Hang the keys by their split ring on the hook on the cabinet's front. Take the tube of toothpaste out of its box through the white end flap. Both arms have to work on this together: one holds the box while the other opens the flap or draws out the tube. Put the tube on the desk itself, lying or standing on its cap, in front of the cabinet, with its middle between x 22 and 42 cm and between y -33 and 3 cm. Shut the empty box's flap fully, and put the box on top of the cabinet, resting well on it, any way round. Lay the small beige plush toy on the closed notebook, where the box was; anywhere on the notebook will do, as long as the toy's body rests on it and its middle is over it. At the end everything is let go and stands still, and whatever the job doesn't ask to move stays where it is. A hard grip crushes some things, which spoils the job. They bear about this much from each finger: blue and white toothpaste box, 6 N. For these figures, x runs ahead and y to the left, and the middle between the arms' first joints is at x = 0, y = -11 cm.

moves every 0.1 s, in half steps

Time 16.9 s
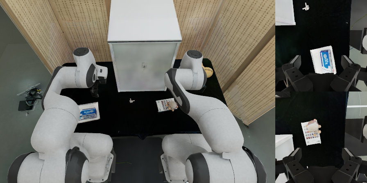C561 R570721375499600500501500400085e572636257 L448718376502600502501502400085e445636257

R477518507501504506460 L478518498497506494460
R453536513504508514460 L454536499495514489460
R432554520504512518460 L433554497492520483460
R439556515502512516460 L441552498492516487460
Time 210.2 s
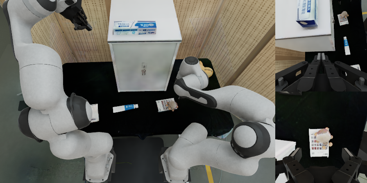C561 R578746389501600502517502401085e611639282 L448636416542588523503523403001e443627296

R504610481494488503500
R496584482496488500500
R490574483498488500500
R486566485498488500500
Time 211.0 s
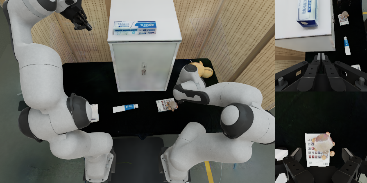C561 R581762389500600501517501402085e605635294 L449636417542588523504524403001e443627296

R481546478498490500500
R481544476498490500500
R479542476498490502500
R479540476498490502500
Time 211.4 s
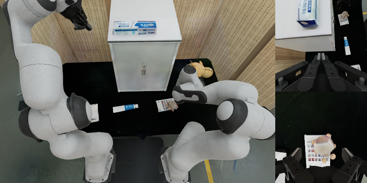C561 R581766390501600501518501402085e602634297 L449636417542588523504524403001e443627296

R477536474498490502500
R477530472498490502500
R475526473496490502500
R475522473496492504500
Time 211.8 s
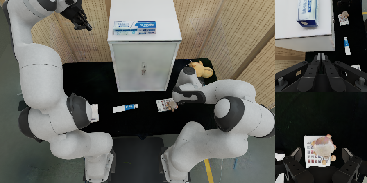C561 R582767390502600501518501402085e601633299 L449636417542588523504524403001e443627296

R475522473496492504500
R475520475498492504500
R477518476498492504500
R484512484498494502500
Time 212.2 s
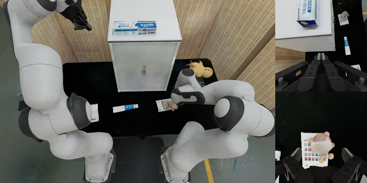C561 R579770387501600500521500402085e601633299 L449636417542588523504524403001e443627296

R493506493
hold
hold
R502498502
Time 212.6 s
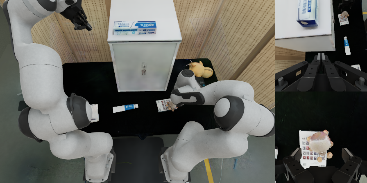C561 R578770386500600500522500403085e601633300 L448636417541588523504524403001e443627296

hold
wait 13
R500518502500488500500
R500538504500476500500
R498556504500466500500
